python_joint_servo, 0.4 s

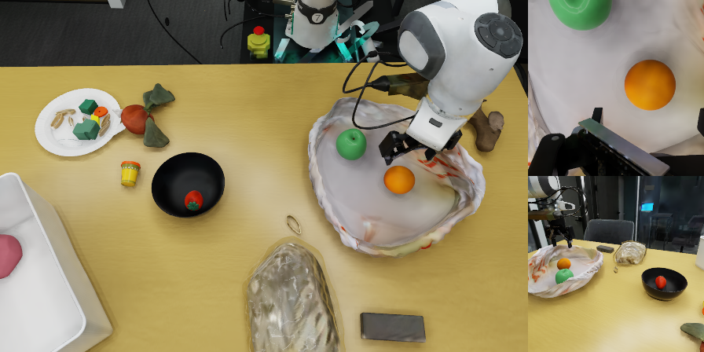R joints -17 19 36 -113 -17 127 18, 576 173 137, -1 -1 -100, -17 99 -1, 84. Camera 985 -129 818, -47 -1 -88, -3 100 0
arm.servo_j([-0.291, 0.335, 0.625, -1.970, -0.298, 2.221, 0.313])
arm.gripper.move(0.084)

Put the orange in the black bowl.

arm.servo_j([-0.276, 0.342, 0.630, -1.964, -0.298, 2.227, 0.328])
